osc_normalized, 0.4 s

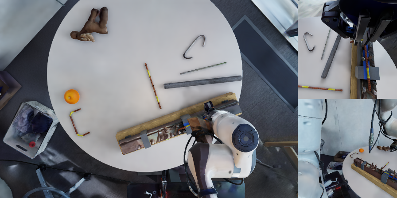R 582 -3 227, -3 1 -100, -92 -40 2, 21. Camera 757 231 1100, -13 1 -99, 1 -100 -1

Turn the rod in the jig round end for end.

[-0.195, 0.176, -0.121, 0.002, 0.003, 0.038, 0.52]
